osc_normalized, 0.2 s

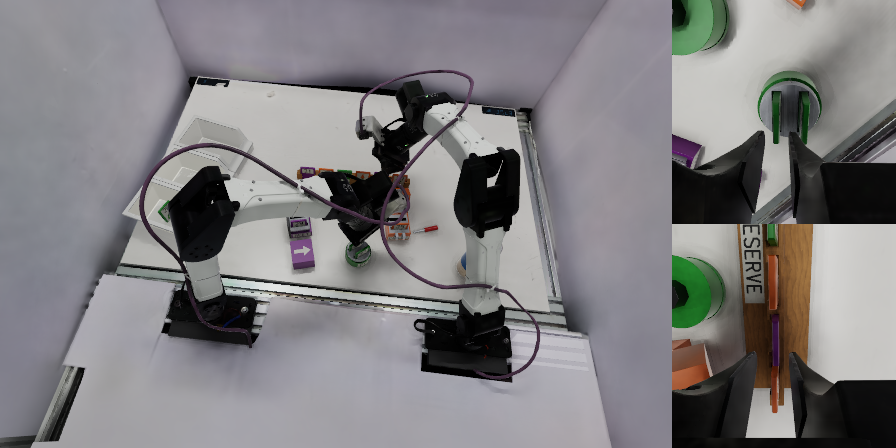R 412 -79 97, -2 52 -85, 100 3 -1, 26. L 196 -26 92, 26 -30 -92, -76 -65 0, 21. Camera -198 5 891, 47 3 -88, 11 -99 2

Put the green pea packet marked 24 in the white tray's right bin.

[-0.001, 0.007, -0.012, 0.000, 0.000, 0.000, 0.38, 0.001, -0.002, -0.009, 0.004, -0.002, 0.003, 0.47]
